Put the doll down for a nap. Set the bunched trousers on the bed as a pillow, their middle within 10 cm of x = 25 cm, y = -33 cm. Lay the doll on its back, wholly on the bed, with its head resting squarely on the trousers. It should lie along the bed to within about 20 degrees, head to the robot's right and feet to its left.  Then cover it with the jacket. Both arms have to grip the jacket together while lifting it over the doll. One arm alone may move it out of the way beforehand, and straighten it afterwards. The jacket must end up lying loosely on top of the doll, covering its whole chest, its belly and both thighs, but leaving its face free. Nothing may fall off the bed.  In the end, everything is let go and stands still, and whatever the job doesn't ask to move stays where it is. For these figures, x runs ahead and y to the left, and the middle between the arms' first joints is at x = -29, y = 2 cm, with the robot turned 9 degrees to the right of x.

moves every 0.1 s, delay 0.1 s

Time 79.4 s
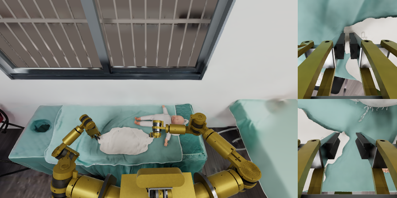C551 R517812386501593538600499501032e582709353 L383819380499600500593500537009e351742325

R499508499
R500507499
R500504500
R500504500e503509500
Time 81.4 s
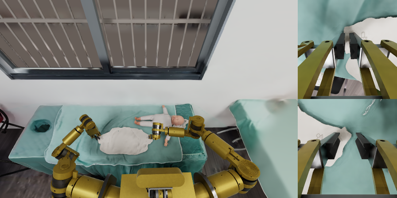C551 R516819385501593538600499501032e582717350 L383819380499600500593500537009e351742325

R500503500e503508499
R500504498
R501502500
R500501500500500500468
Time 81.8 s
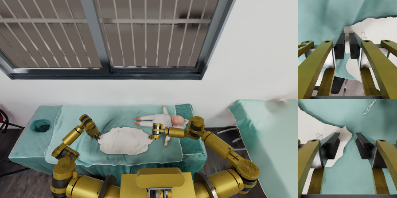C551 R516820385501593538600499501032e582719350 L383819380499600500593500537009e351742325

R500500500500500500468
R500500500500500500480
R500500500500499500488
R500500500500499500488
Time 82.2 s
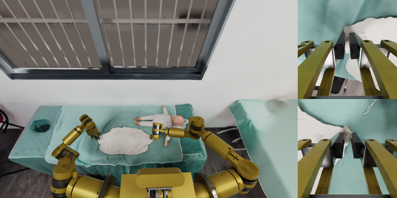C551 R516820385500593538600500501014e582719350 L383819380499600500593501537009e351742325

R500500500500500500488
hold
hold
hold
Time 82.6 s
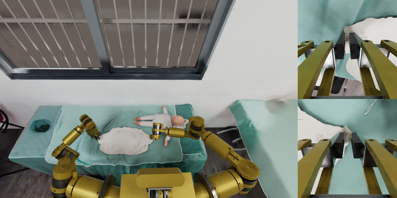C551 R516820385500593538600500501014e582719350 L383819380500600500593500537009e351742325

hold
R502494500 L501495500
R503488501 L502490500
R503486502 L503488500
R504486502 L503487500
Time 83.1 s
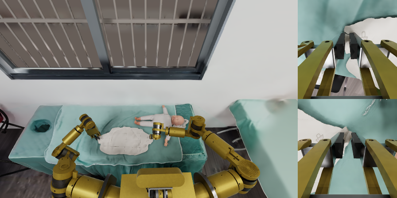C551 R517817385500593537600499502014e583717351 L384816379500600499593501537009e351742326

R503487502 L503488501
R503487503 L503488501
R504486502 L504488501
R504485502500499500490 L504487501500499500493
